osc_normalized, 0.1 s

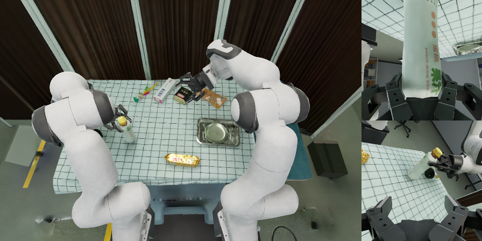R 538 -3 252, -32 83 -46, 48 56 67, 85. L 405 284 185, -50 -75 -44, 82 -57 2, 57. Camera -154 18 1123, 52 -1 -85, -3 -100 -1

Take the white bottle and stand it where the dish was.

[0.000, 0.000, 0.000, 0.000, 0.000, 0.000, -1.00, -0.002, 0.002, -0.026, 0.000, 0.000, 0.000, 0.59]
